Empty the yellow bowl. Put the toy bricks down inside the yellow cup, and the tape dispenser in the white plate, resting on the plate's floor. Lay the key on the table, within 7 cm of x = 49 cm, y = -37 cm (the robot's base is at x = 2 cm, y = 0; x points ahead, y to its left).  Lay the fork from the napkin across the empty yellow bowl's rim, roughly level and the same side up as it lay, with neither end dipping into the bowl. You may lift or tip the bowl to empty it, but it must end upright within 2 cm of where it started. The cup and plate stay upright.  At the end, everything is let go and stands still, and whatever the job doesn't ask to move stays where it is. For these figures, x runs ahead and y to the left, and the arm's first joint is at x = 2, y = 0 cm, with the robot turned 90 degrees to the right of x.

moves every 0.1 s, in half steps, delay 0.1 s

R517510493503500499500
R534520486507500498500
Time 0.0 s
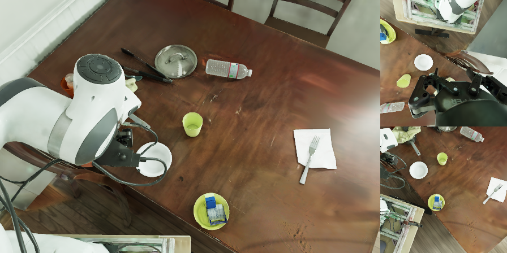C563 R437673321474597499404474496085e418584209

R571542469515500494494
R604558454521498492494
R623570442527498490490
R629574435531498489495
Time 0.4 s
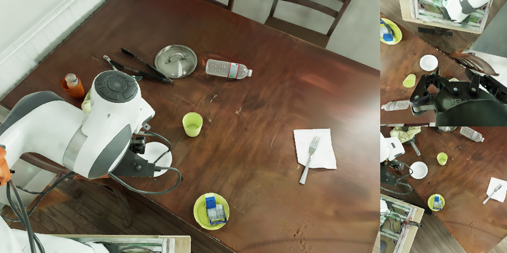C563 R451681316477597506403477494077e416585207

R627576435531498489492
R626576439532498487500
R625576440532496487492
R629578442530496487495
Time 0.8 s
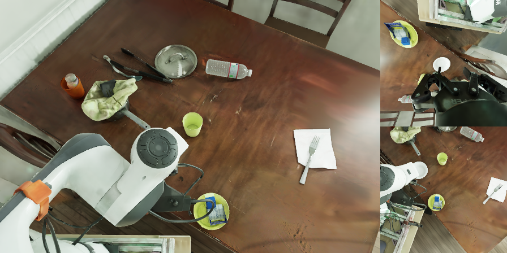C563 R471692307482596521402484492068e414587205

R633580441527496488492
R637582438525496487495
R642584435523496487492
R647582437521496486495
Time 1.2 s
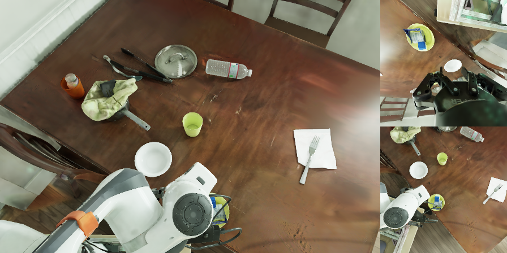C563 R487702299487592536401490490059e418587206

R642584448521496486492
R636584459523496487495
R605582482516496490500e630542490
R575582504510496495500
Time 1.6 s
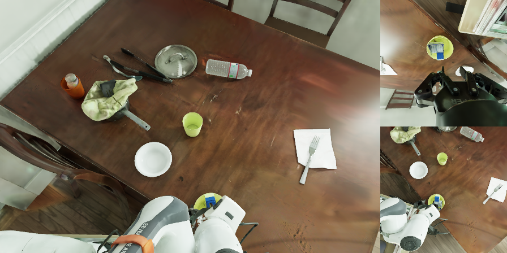C563 R507716290493588547401498489050e434588207

R543564523505496497500
R525548532503494497500
R517526525503496497500
R516512514
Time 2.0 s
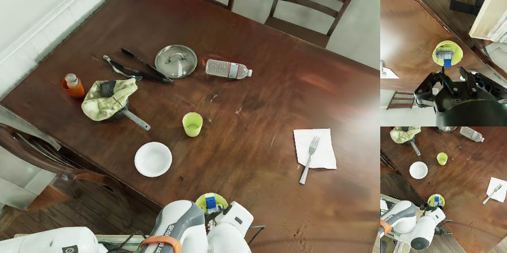C563 R512725292493587548401499489050e447592208

R517504506
R516500501
R516500503
R513500504
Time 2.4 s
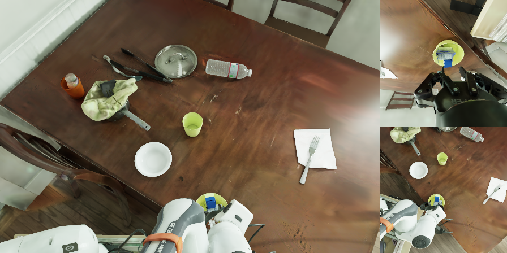C563 R513726292493587548401499488050e449592209

R513500506
R508500507
R504500506
R501500504
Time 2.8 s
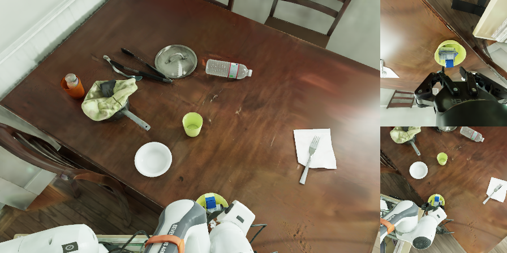C563 R514726293494587549401500488050e450593208

hold
hold
hold
hold
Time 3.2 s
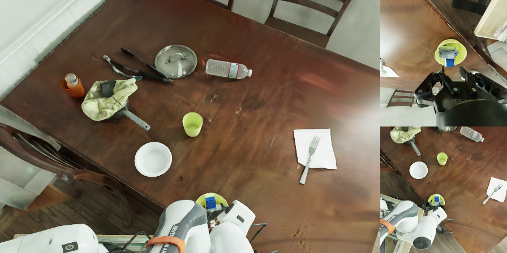C563 R514726293494586550401500488050e451594207

R499512508500498500500
R498526518
R496540530500496500500
R496548537
R498544533
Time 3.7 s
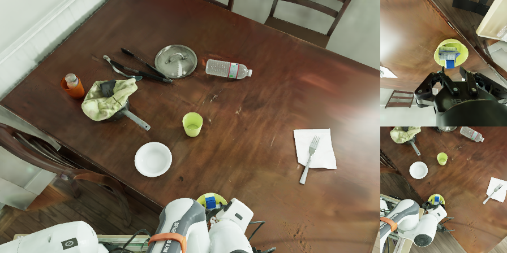C563 R513731296493587550401500486050e455596209

R501536528
R504528520
R506522515
R508514509
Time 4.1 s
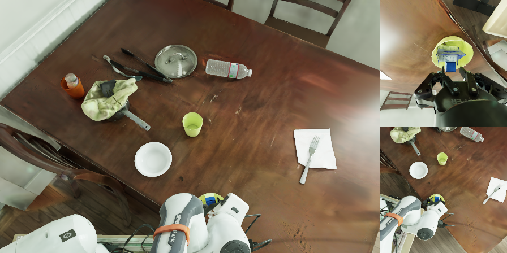C563 R512737300492587550401500484050e462598212

R507506504
R508500501
R509498499
R509496499
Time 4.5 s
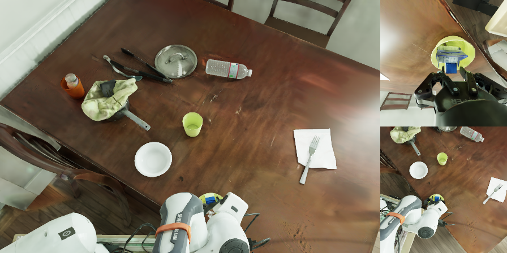C563 R512738300492586550401500484050e463599212

R508496501
R506496500
R504498501
hold
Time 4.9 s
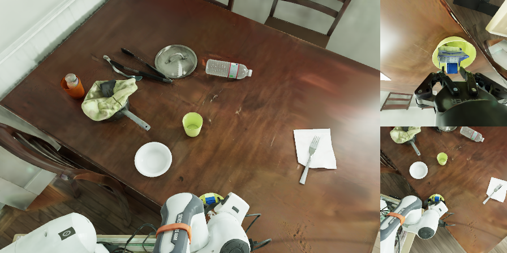C563 R513738300493587550401500485050e464599212

hold
hold
R500498500500500500460
R500498500500500500460
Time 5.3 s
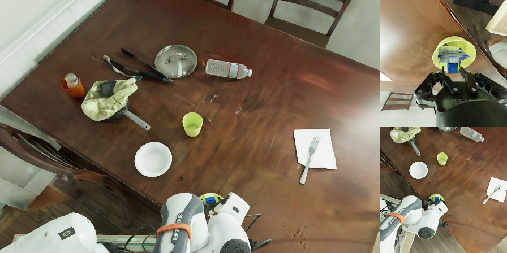C563 R513738300493586550401500486048e464599212

R500498500500500500460
R500498500500500500463
R500498500500500500468
R500498500500500500468
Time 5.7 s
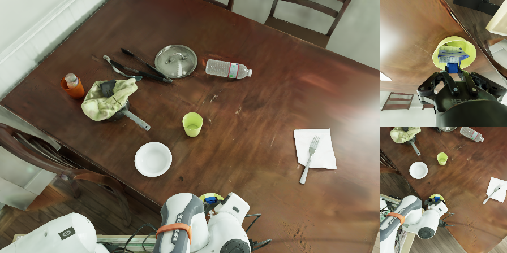C563 R513738300493586550401500486032e463599212

R500498500500500500468
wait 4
R498478499
R498454499
R496408501
R489376496
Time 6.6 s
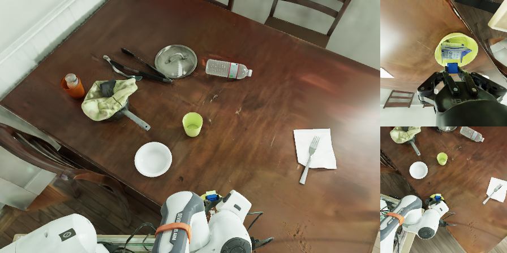C563 R515731303494585552401502486032e459597211

R475386532484500503490
R460416569472500501490
R445470615461498502490
R438510642453496501490
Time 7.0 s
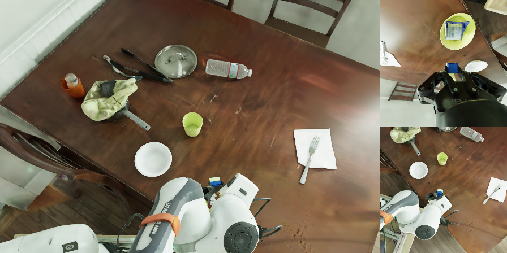C563 R515714310496586551401503487032e451591213

R445532648450498498490
R473528601460500495490
R494522589463502490490
R510514552472504491490
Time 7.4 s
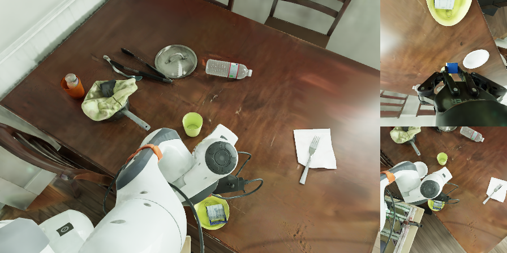C563 R504716334492594534401498484032e456583239

R506514565473504493490
R503510556478502495490
R493510584474502496490
R496506564478500497490
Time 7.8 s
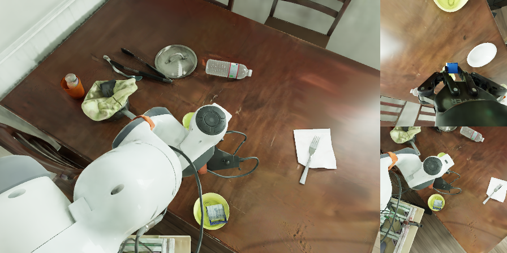C563 R503718346496597523401500485032e456581257

R492508588474500496490
R489508610470500496490
R488510618472502497490
R487512620473502497490
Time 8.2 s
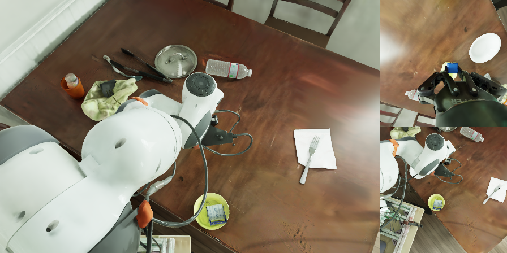C563 R500718361500600510401501485032e458584268

R495514591479502499490
R505514567485502501490e544548551
R513510538491502501490e535536528
R516506520494502500490
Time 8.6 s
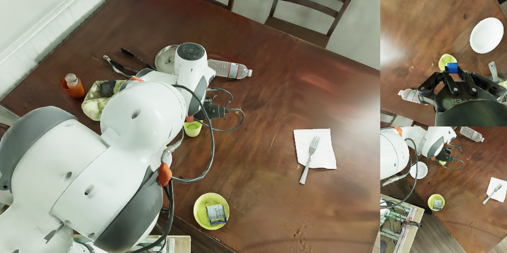C563 R498720372500600502401500485032e462589277

R513502511
R508498507
R506494506
R504492506
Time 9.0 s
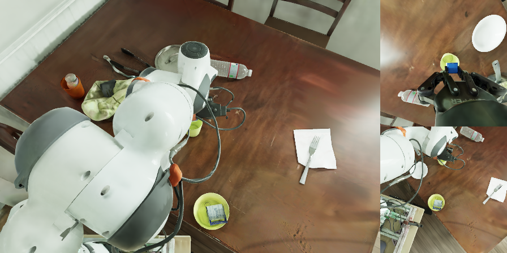C563 R499721373499600501401500486032e465592278

R504492506
R503496505
hold
hold
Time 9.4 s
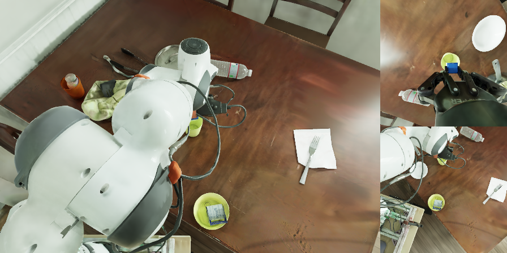C563 R499720374500600500401500486032e465592278

hold
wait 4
R498516499
R499532497
R499550497
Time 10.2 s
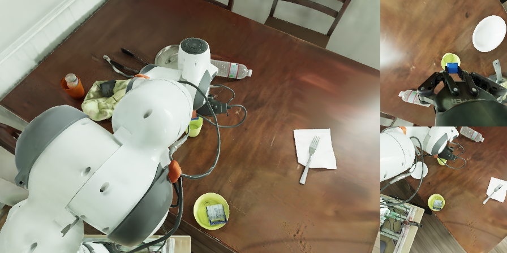C563 R500721373501600499401500486032e466593279

R498560499
R496560505
R497556508
R499546510
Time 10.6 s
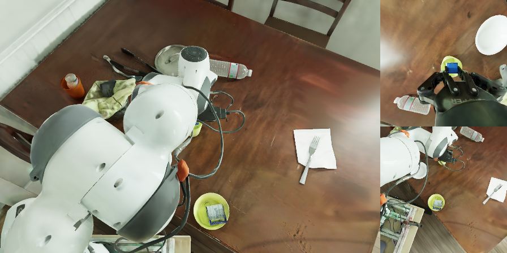C563 R499730371500600497401500486032e468596281

R500538513
R502532513
R502528513
R502518513
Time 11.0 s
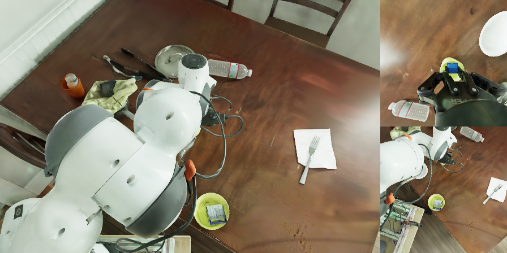C563 R499736371500600497401500486032e471599283

R502510513506500500490
R504502514506500500490e509508497
R504498512
R503498511
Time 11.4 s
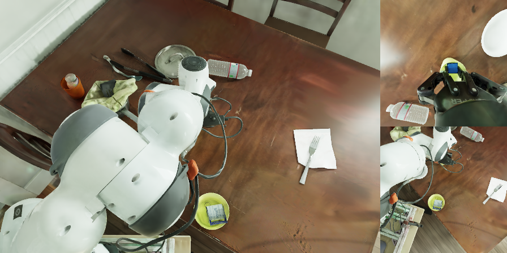C563 R499737372500600497401500485032e471600283

R501498511
R499498508
R500498506
hold
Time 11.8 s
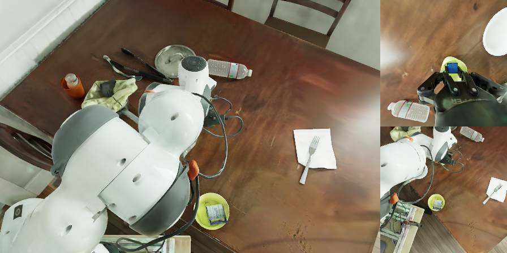C563 R500737373500600499401500485032e472600283

hold
hold
hold
hold
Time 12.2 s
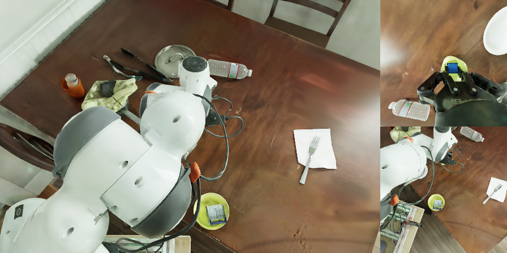C563 R500737373500600500401500486032e472600283

hold
R498500499500500500514
R499500497500500500507
R499500497500500500507
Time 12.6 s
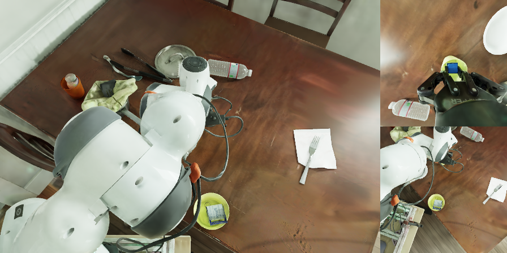C563 R500737373500600500401500486037e472600283

hold
hold
hold
hold
